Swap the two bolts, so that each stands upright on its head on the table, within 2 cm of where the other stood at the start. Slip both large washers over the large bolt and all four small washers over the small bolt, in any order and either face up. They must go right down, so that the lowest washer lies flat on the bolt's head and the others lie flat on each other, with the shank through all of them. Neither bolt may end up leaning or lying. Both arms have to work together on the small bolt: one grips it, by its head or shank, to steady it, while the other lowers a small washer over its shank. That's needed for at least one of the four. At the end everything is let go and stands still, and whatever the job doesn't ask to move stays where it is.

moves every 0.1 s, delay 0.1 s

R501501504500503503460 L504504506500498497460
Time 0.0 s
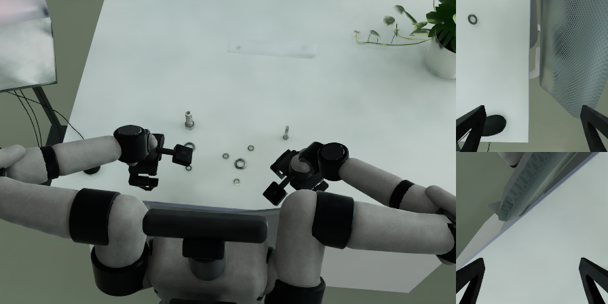C559 R544788394502600502431500572089e597702329 L452778399500600501494501400089e396694347

R501503507499505505460 L507510509500496495460
R502505516498509510461 L513520520501494490460
R500507520498512514481 L519527524500492486477
R502510525497516517500 L523533532500490482493e504529522
R501511526496517519500 L527537534500489480500e506535522
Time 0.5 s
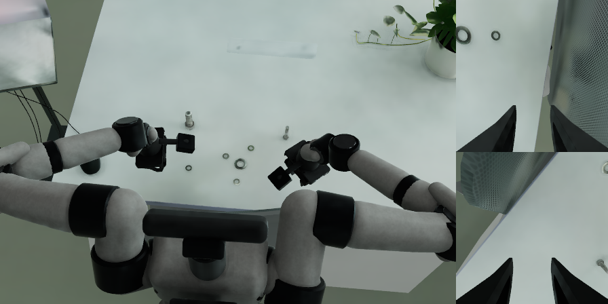C559 R546790404484599501447490584035e597705332 L459786411519598504506503400031e396702353

R502511529497518520500e498515512 L526534536501489481500
R501511529497517520500e498516512 L526532532500490482500
R501510529497517520500 L522530522499492486500
R500507532499518520500 L518526518499493488500
R500511529497518520500 L513518510500496492500
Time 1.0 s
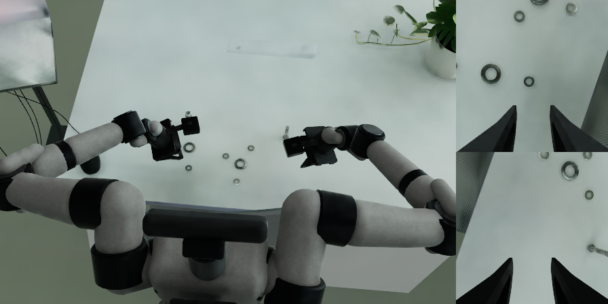C559 R549793421454588509482481596035e596714337 L470800428544589511523501403031e399717360

R500513528497517520500 L506515505500497496500
R500511530498518520500 L504509501
R500511530497518520500 L502504501
R501512529497517520500
R500511530497517521500
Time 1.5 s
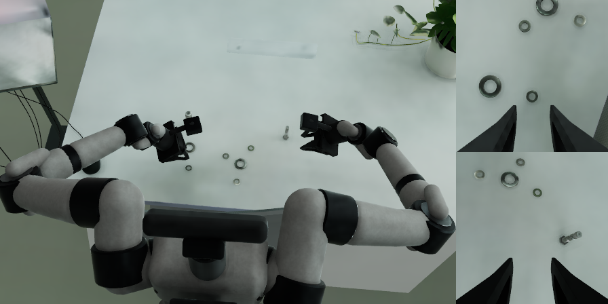C559 R552797438432569525520485597035e593727343 L471803429547588512525500403031e400722361

R499511527497516519500
R499510524498515518500
R497509521498512515500
R497510518498511512500
R491510513499506508500
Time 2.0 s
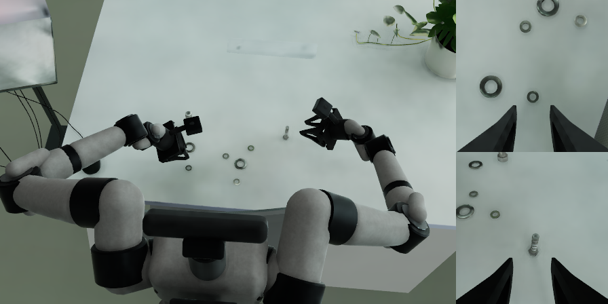C559 R553801451424550541546497589035e588739348 L471803429547587512525500403031e400722361

R489510509499504505500
R492507504
R497504500
R502503499
R502503499
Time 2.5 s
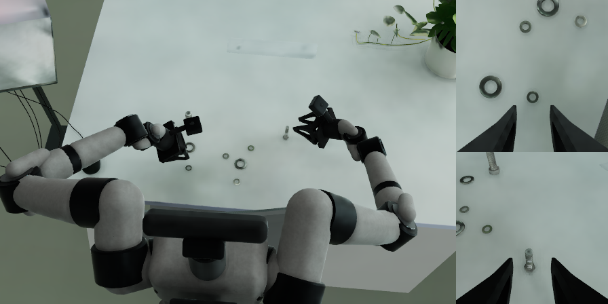C559 R550802454423546543549499587035e585743350 L471803429547587512525500403031e400722361

R502503498
R502504498
R501503498
hold
hold
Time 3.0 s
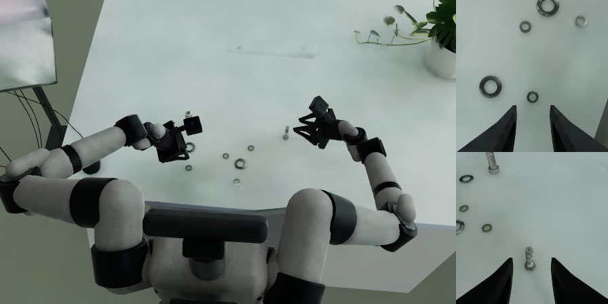C559 R550803453423546544549500587035e584743350 L471803429547587512525500403031e400723361

hold
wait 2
R499508500 L500507500
R498515500 L501514500
R494525499 L501525500
R489531499 L501531500
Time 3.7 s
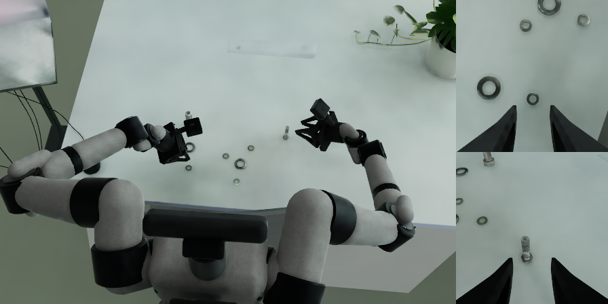C559 R552809454425548545551499586035e582746351 L472808430547587513526500403031e401726362

R485528501 L501531499
R482522503 L501528497
R484512505 L501520498
R486507505 L501515498
R491502503 L500508499
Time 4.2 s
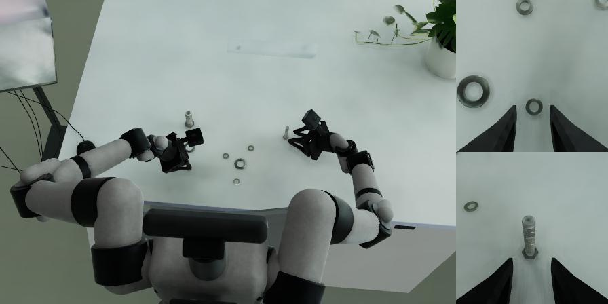C559 R547821454424548545551500586035e575752355 L472820430548587512526500403031e403732362

R494498501 L500504499
R496496501
R497496501
R497496501
R497496500
R498497501
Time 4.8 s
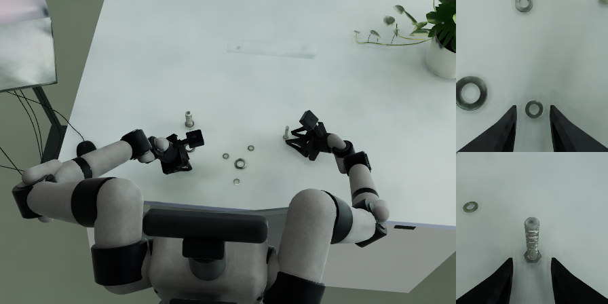C559 R546821454424547544550500586035e574753356 L472820430547587513526500403031e404733362

R498498501
R498498501
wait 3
L500502500
L500504499
L501506498
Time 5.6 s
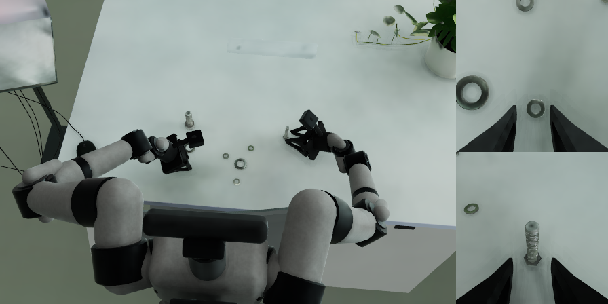C559 R546821455423547544550500587035e573753356 L472821430547587513526501403031e404733363

L501505498
L501505498
L500505499
L500505499
L500504499
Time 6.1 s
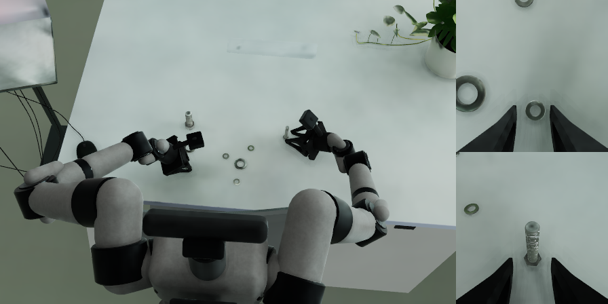C559 R546821455423547544550500587035e573753356 L472823430547587513526500403031e404735363

L501503499
L501504499
L501504499
L500504499
L500503500
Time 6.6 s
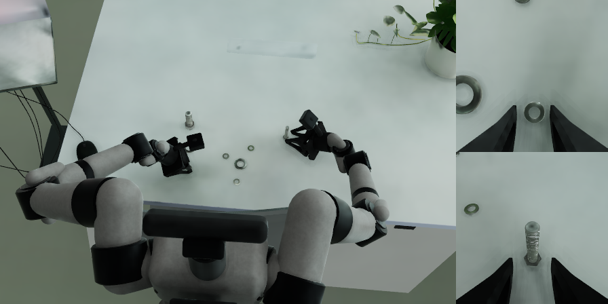C559 R546821455423547544550500587035e573753356 L472824430547587513525500403031e405735363

L500500500
hold
L500500499
L499499499
L499498498
L499497498
L499498499
L499499499
L499499498
L498499498
L499500498
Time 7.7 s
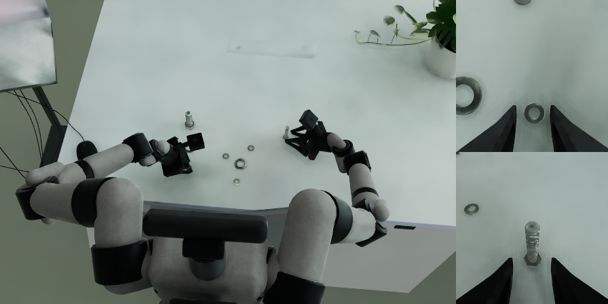C559 R546821455423547544550500587035e573753356 L472824429547587513525501403031e405735363

L499501498
L500502498
L500503498
L500503499499500500495
L500503499499500500495
L501501499500500500493
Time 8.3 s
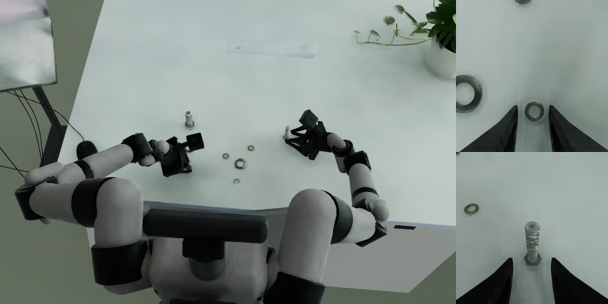C559 R546821455423547544550500587035e573753356 L472824430547587513526501403026e404735362

L500502499500500500493
L500502499500500500493
L500502499499500500493
L500501499499500500493
L500501499500500500493
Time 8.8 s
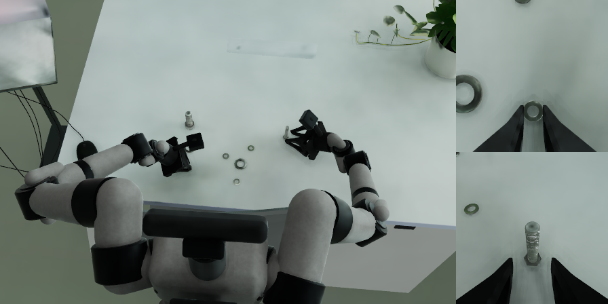C559 R546821455423547544550500587035e573753356 L472824430547587513525501403013e404735362

L500502499500500500495
L500502498500500500495
L500502498499500500495
hold
hold
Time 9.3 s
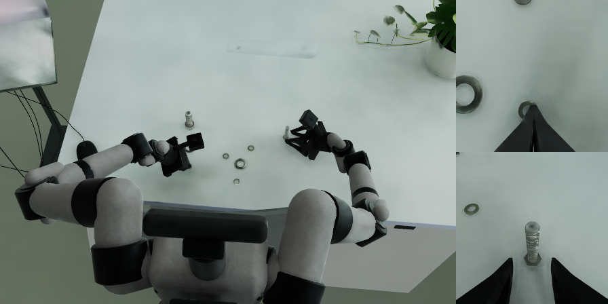C559 R546821455423547544550500587035e573753356 L472824430547587513525501403000e404735362

hold
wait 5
L499492499500500500531
L499483499500500500531
L499475501499500503521
L500470507500501506500
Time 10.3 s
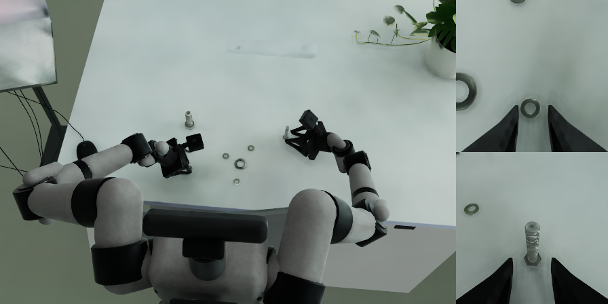C559 R546821455423547544550500587035e573753356 L471822427546588511526498404030e404734362

L502480511501501505500
L503497507
L505510501
L501515500
L502507501
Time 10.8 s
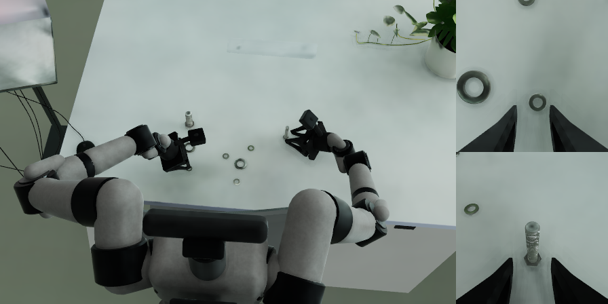C559 R546821455423547544550500587035e573753356 L471821429541591511527499404030e405732364

L504499503
L504495504
L503494505
L502494505
L502494505
L502496503
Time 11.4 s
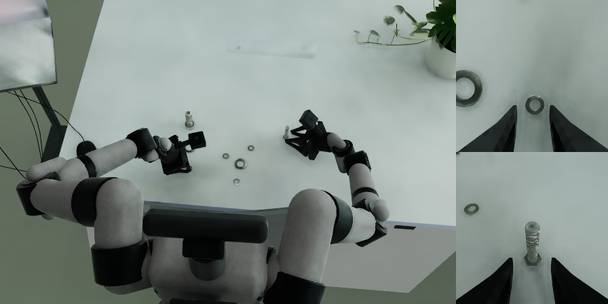C559 R546821455423547544550500587035e573753356 L471822429541590510526499404030e405733364

L502497502
L501498502
L501498502
L501499501
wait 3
L501502499
L502505498
L503506497
L502505497
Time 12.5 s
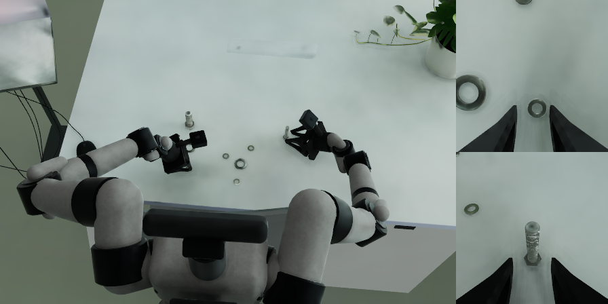C559 R546821455423547544550500587035e573753356 L473822430542590511525500403030e406734364

L500507497
L499509498
L499508498
L498506498
L498505499
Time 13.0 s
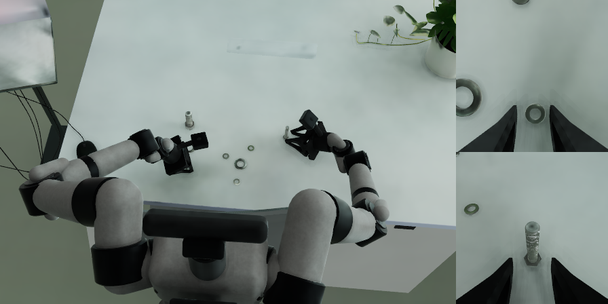C559 R546821455423547544550500587035e573753356 L473823429542590511525500403030e406735365

L498505499500500501495
L499504498500500501495
L499503497500500501493
L499503497499499501493
L498503498500499500493
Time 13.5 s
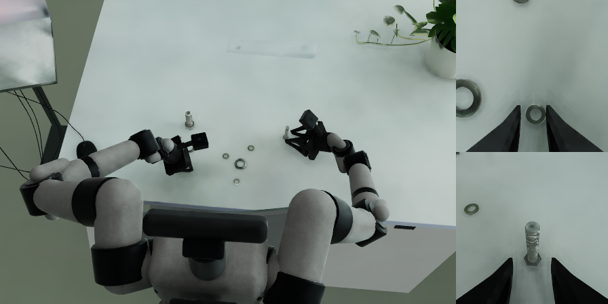C559 R546821455423547544550500587035e573753356 L473824430541590511525501403020e406735365

L499502498500500500493
L499502498499500500493
L500502498499500500493
L498503498499499500495
L499501499500500500495
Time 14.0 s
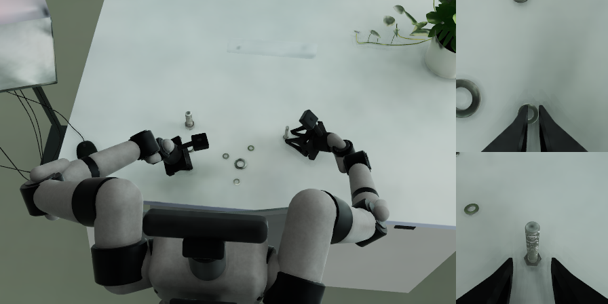C559 R546821455423547544550500587035e573753356 L473824429542590511525500403008e406735365

L499501500500500500495
hold
hold
hold
L498501500500500500506
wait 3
L500492500500500500527
L500484500500500500527
